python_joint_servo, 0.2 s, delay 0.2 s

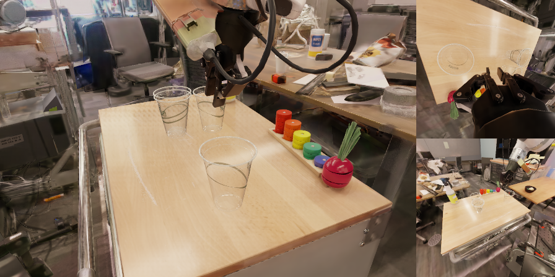R joints 0 2 -13 -130 32 131 -14, 533 -52 173, 14 35 -93, 32 87 38, 28. Camera 180 -361 334, 65 60 -47, 67 -74 -3
arm.servo_j([0.000, 0.039, -0.235, -2.269, 0.560, 2.290, -0.242])
arm.gripper.move(0.028)

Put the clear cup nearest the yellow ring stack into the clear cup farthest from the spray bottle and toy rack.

arm.servo_j([-0.067, 0.006, -0.297, -2.309, 0.494, 2.243, -0.332])
